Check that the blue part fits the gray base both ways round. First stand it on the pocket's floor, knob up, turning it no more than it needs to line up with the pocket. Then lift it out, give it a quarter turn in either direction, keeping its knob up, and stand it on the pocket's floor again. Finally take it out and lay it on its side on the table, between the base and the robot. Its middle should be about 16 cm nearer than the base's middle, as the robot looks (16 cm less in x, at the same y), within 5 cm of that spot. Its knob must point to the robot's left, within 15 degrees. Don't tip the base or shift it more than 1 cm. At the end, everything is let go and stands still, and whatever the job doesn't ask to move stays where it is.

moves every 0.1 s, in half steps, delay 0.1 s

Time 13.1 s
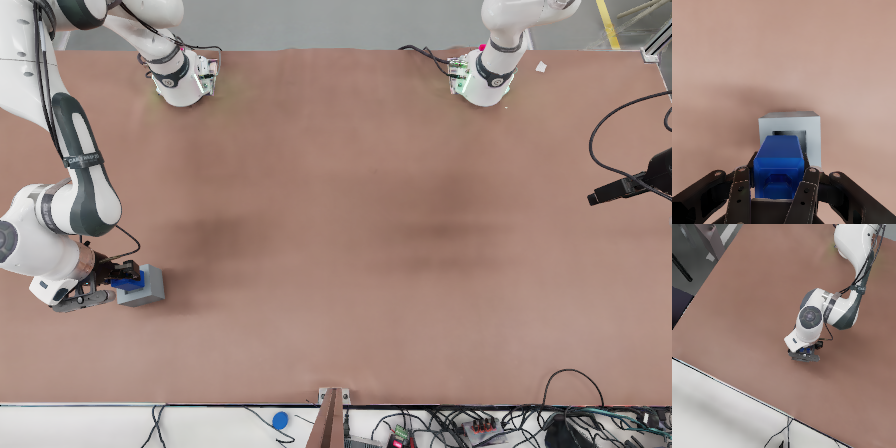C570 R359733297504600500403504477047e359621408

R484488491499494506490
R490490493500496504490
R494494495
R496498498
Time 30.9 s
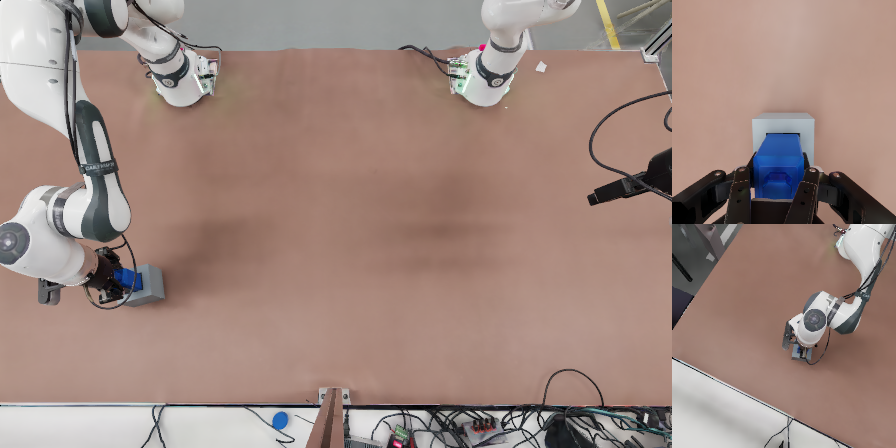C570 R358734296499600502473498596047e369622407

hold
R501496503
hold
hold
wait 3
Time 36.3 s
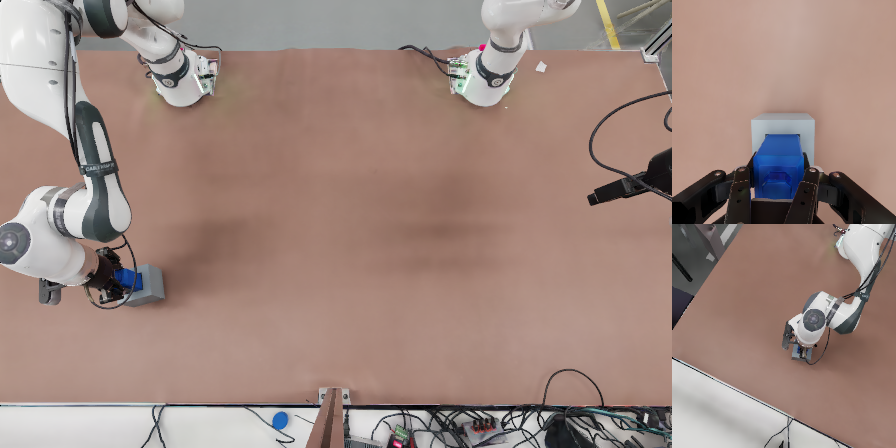C570 R358734296499600501473498596047e368622407

R501488503
R501488503
R501488503
R502490505
R500492504
R500494504
R499494506
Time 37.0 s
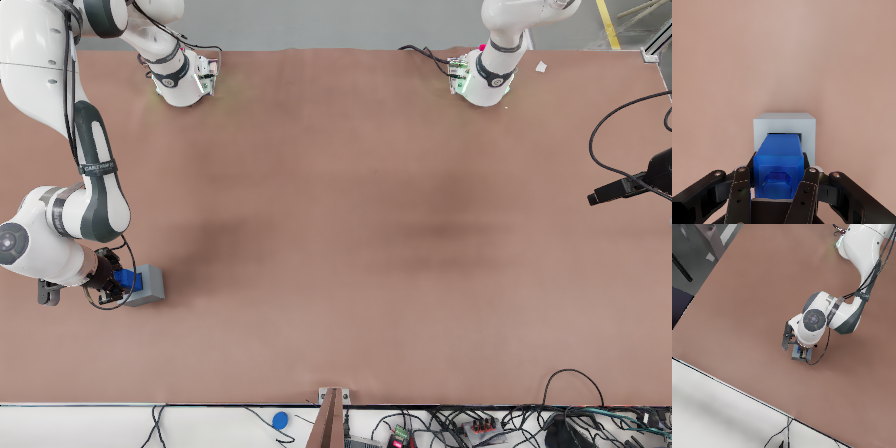C570 R358734296499600501473498596047e368622407

R500496504
R500496504
R500498504
R498500504
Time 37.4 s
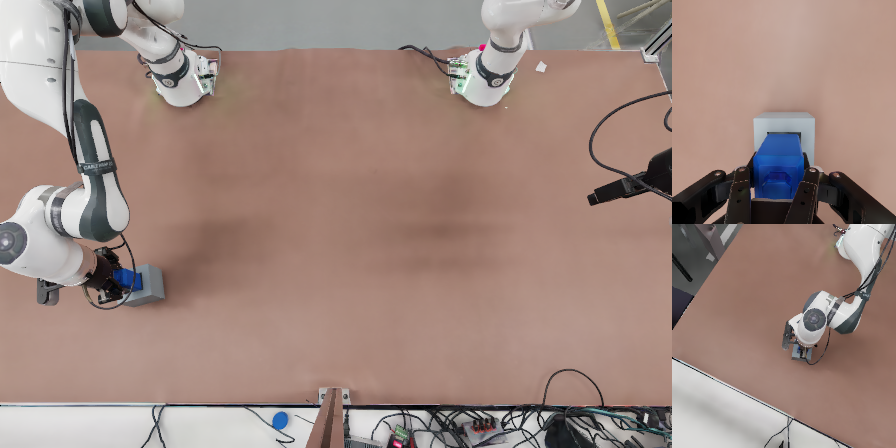C570 R358733296499600502473498596047e368622407

R498502504
R498502504
R500502504
R500502504
R500502504
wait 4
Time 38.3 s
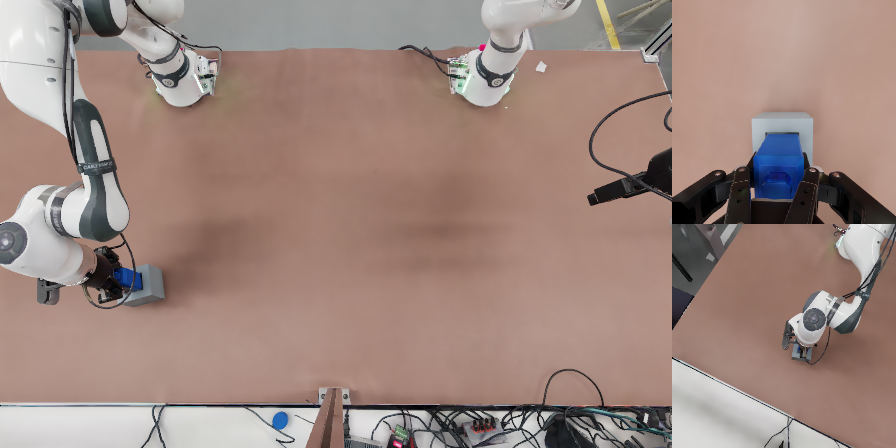C570 R358733296499600502473498596047e368622407

hold
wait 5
R498508495
R498514495
R500514496
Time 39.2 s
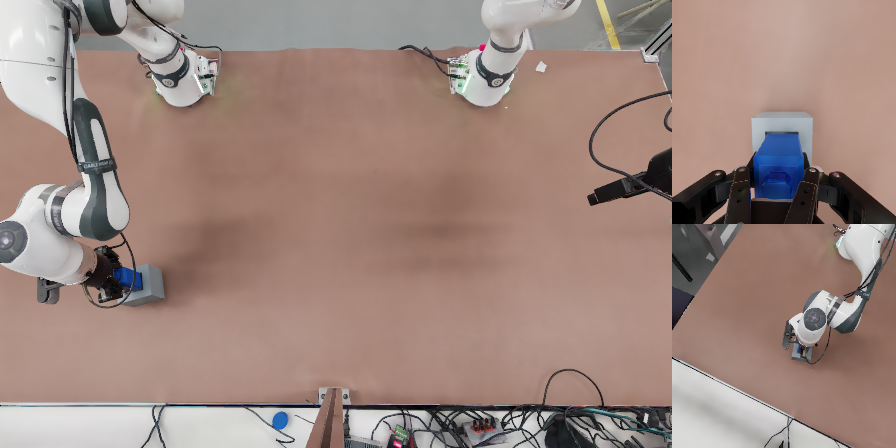C570 R358733297499600502473498596047e368622407

R500512496
R501510494
R499508493
R499508493
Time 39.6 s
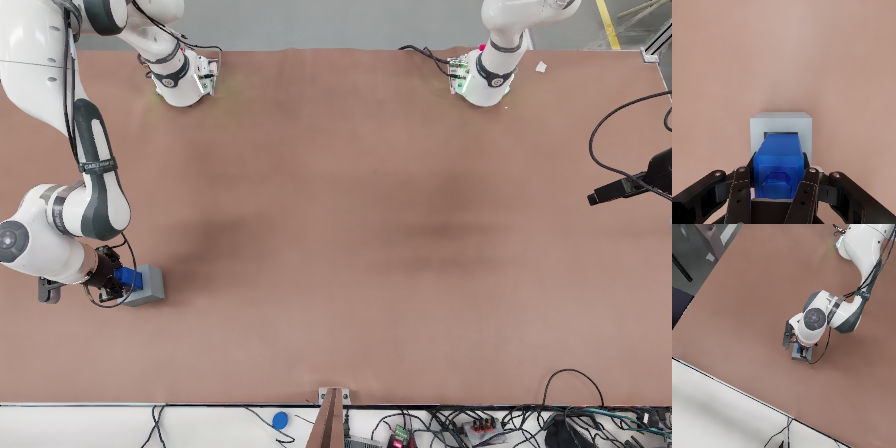C570 R358734297499600502473498596047e368622407

R499508493
R501506494
R501504494
R501504494
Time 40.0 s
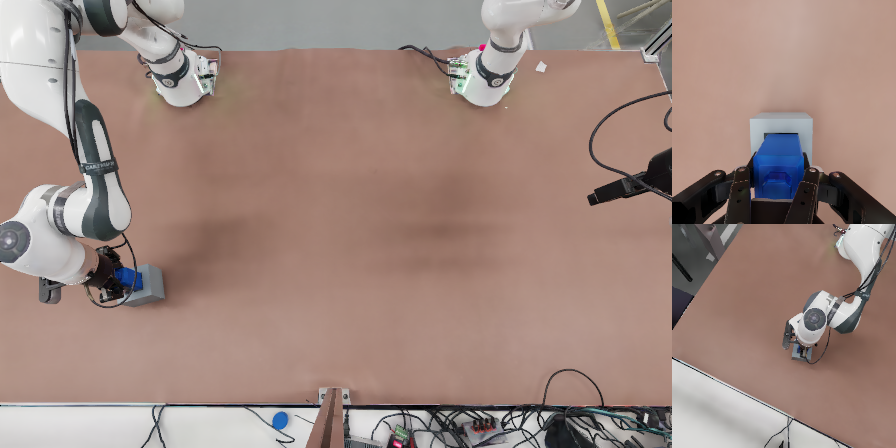C570 R358734297499600502473498596047e368622407

R501504494
R501504494
R501504494
R501504494
R500502496
R501496498
R500490500
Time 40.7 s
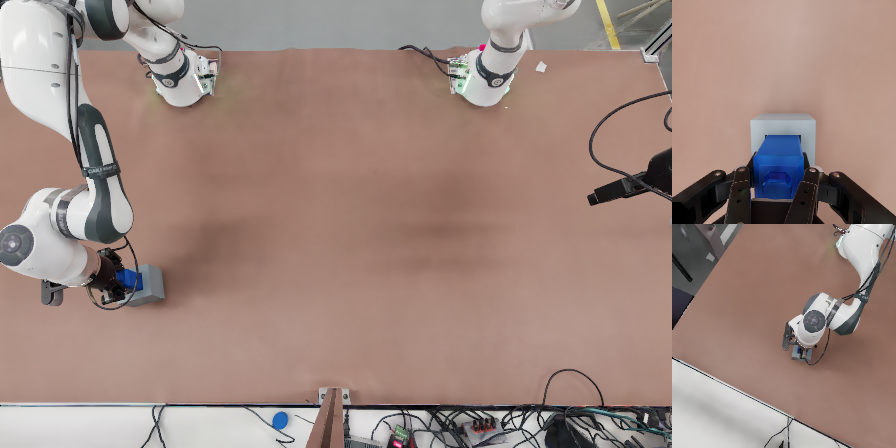C570 R358736296499600502473498596047e369623406

R501488503
R500490504
R499490506
R499492506
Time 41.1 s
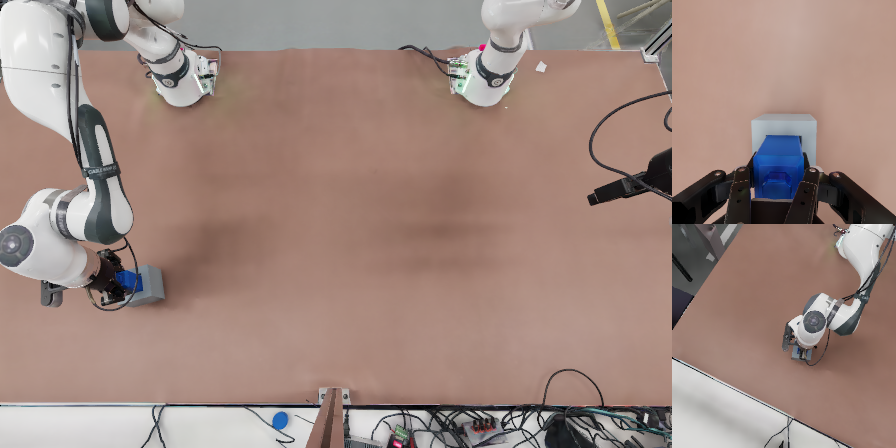C570 R358736295499600501473498596047e369624406

R499492506
R500494509
R500498509
R501500507
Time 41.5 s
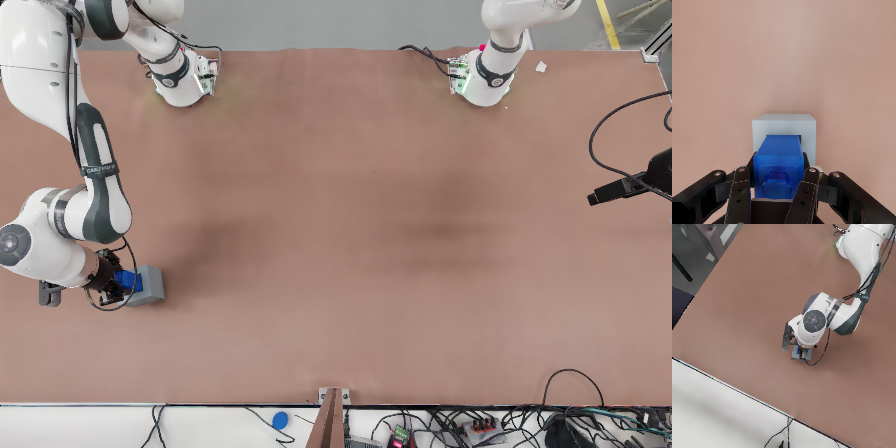C570 R358735295499600501473499596047e368623406

R501502507
R502502505
R502502505
R502502505
R503502503
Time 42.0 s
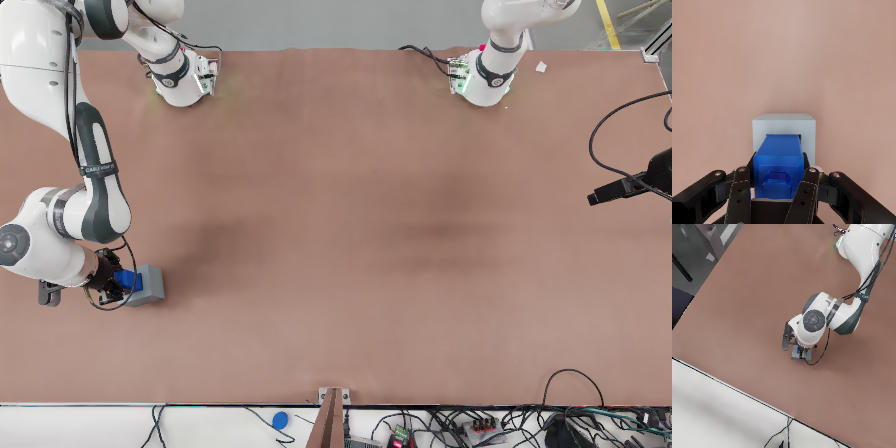C570 R358734296499600502473498596047e368623406

hold
hold
hold
hold
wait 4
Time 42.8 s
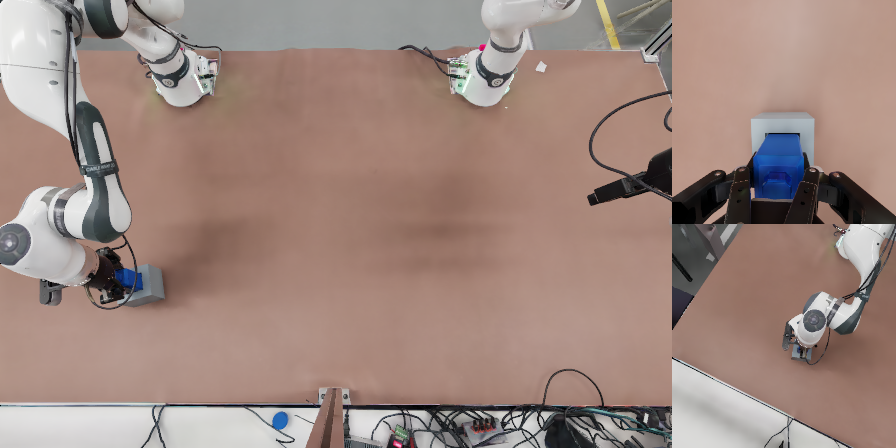C570 R358735296499600502473498596047e368623407

R499502497
R499506497
R499510497
R499514497
R499516497
R499516497
R498516495
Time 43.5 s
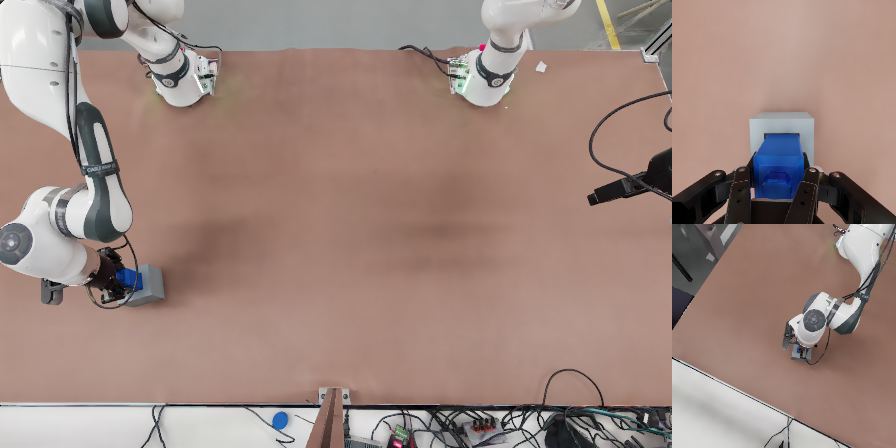C570 R358735296499600502473498596047e368623407

R498516495
R498518495
R498520495
R498518495
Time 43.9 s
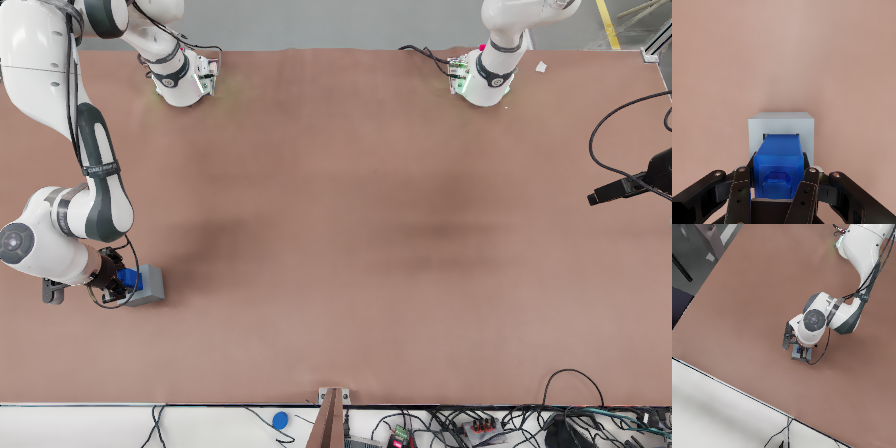C570 R358736297499600502473498596047e368623407

R498516495
R498516495
R498514495
R499514493
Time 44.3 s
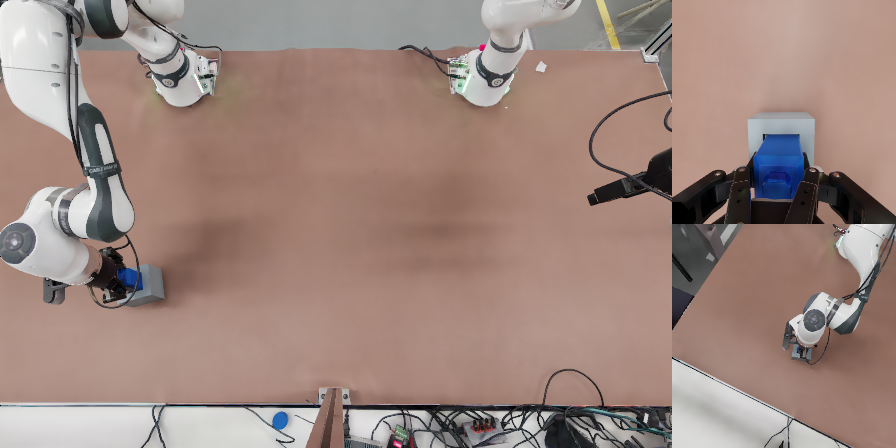C570 R358737297499600501473498596047e368623407

R499510493
R498504495
R498504495
R498504495
R498504495
R498502495502498501521
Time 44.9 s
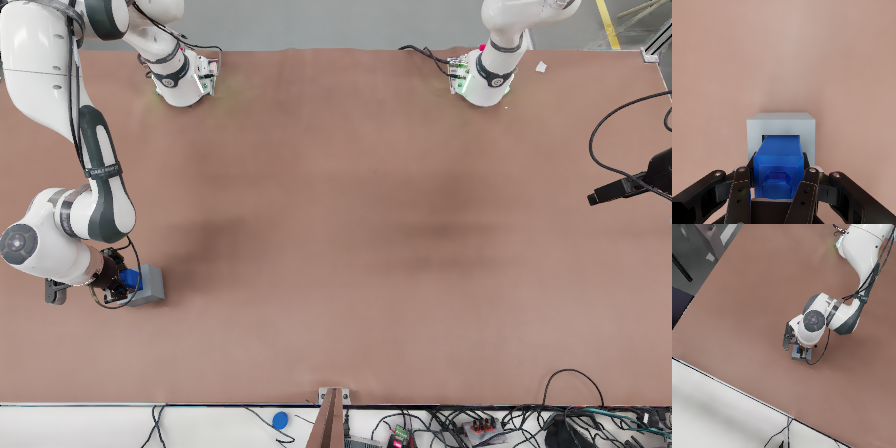C570 R358738297499600501473498596047e369623406

R499502497502498501521
R499500497503498495521
R500498500503498488515
R502490501506500472500
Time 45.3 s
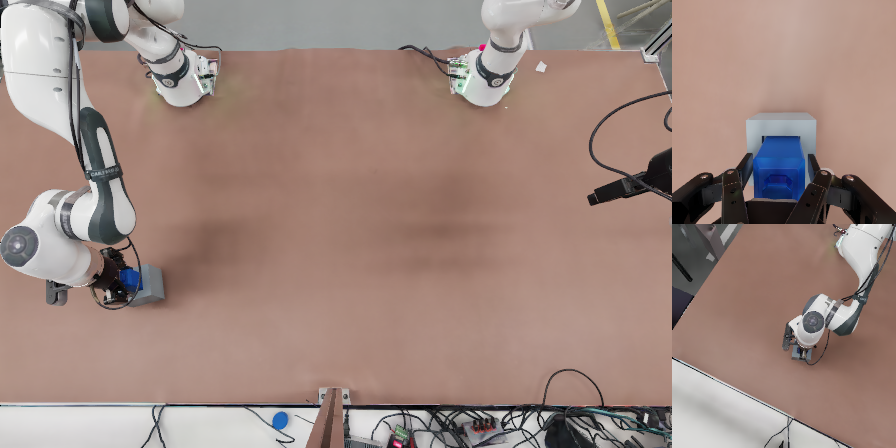C570 R358739296500600502473498596067e368624405

R501484503510500463500
R499478502512500455500
R499478497512500450500
R502480496512502450500
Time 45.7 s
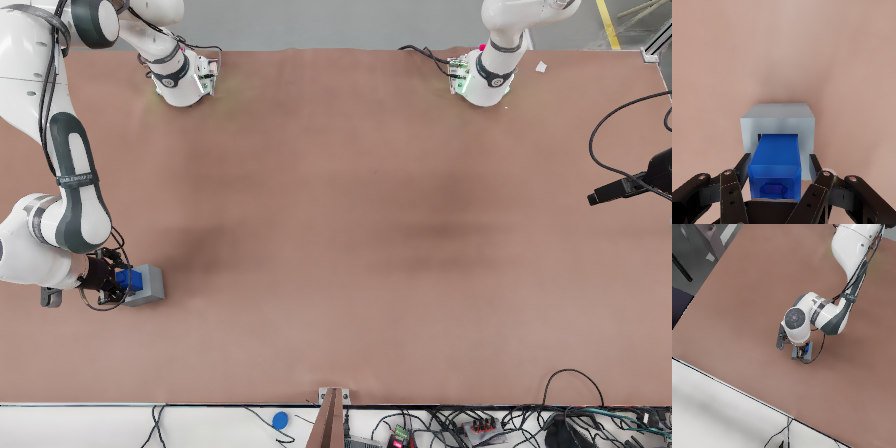C570 R359739298520598507473498596068e361627403

R504482495512502450500
R507486494509500460500
R508488493508498468500
R510490493504498482500
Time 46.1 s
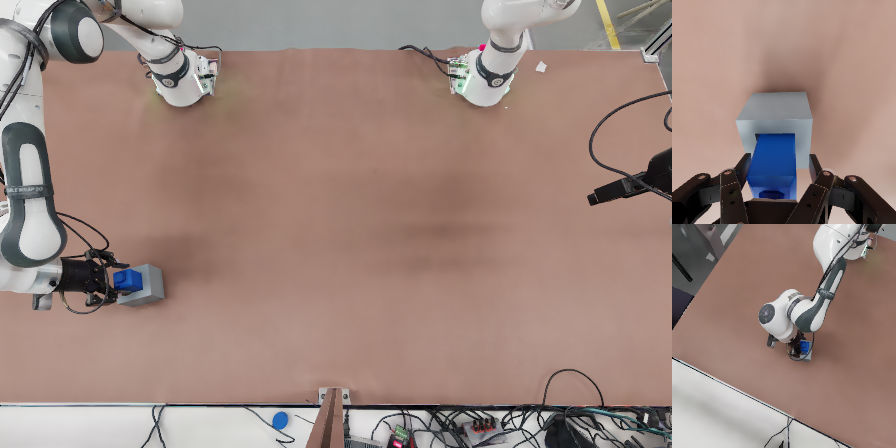C570 R358737298543589512475500597068e352632401

R511490494503498493500
R512490497
R513488500
R510486502
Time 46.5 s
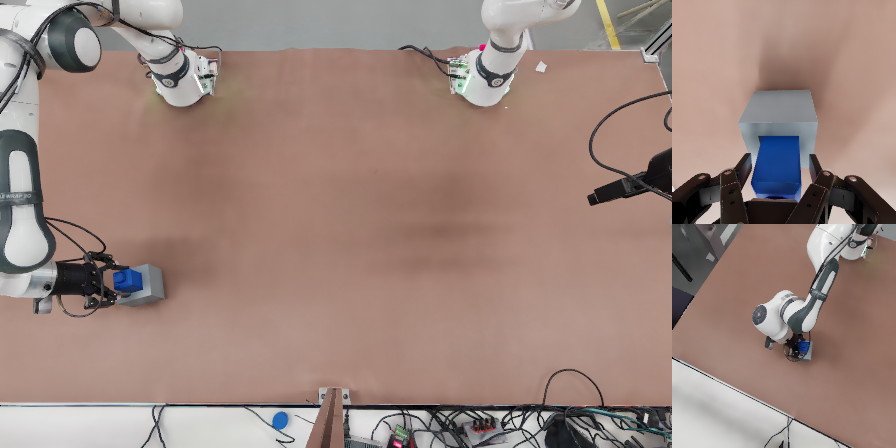C570 R358737297548587513474500597068e350636399

R505490503
R503494503
R500498504
R498500504
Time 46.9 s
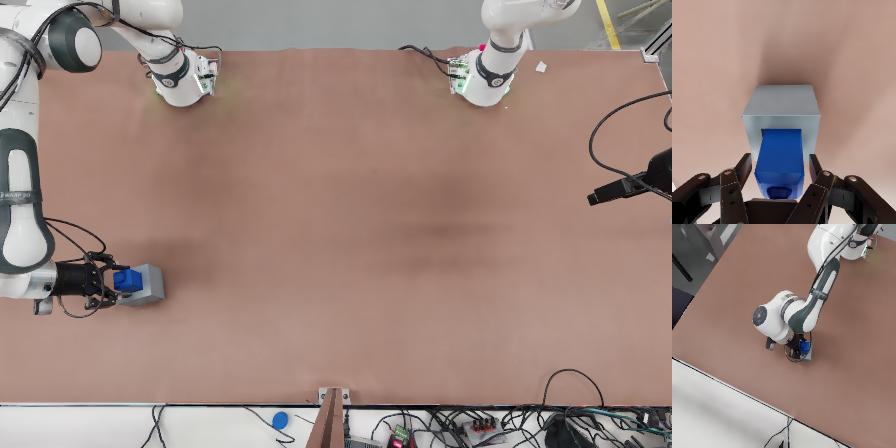C570 R359736297549586513473500596068e350636399

R496500505
R496500505
R496500505
R496500505
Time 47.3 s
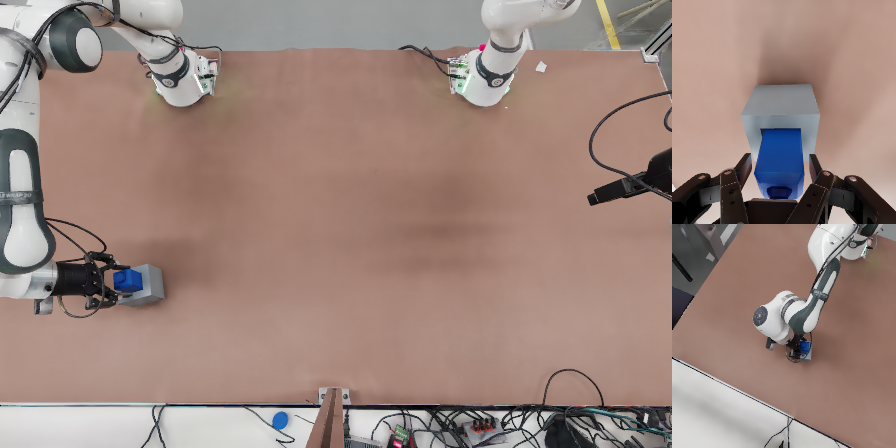C570 R359736297548587513474500597068e350636399

R498498504
R498498504
hold
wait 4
R498502504
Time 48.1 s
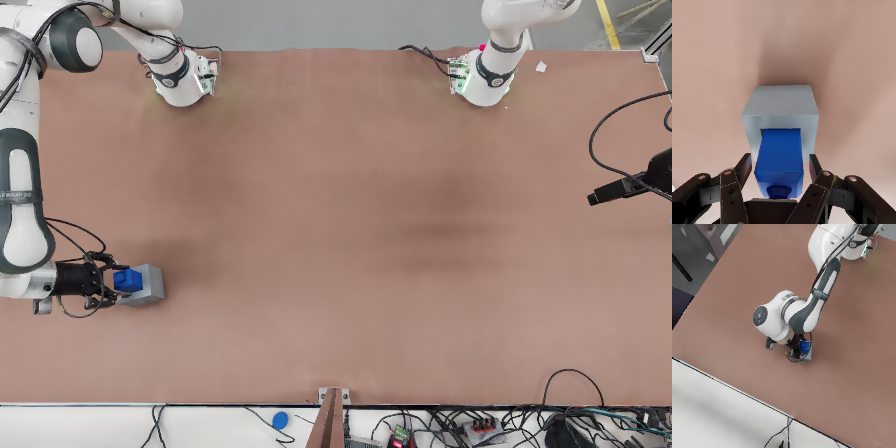C570 R359736297548587513474499597068e350635399

R498502504
R498502504
R500502504
hold
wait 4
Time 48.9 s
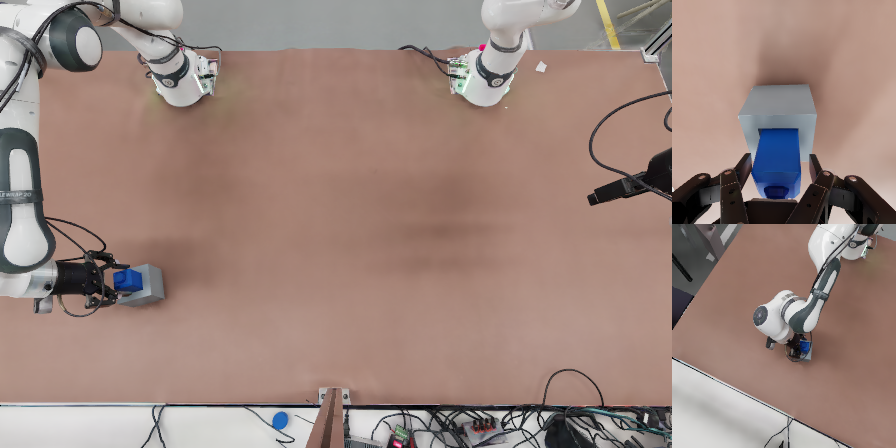C570 R359736297548587514474499597068e350635399

hold
hold
R499502497498500499460
R499502497498500499460
R499502497498500499460
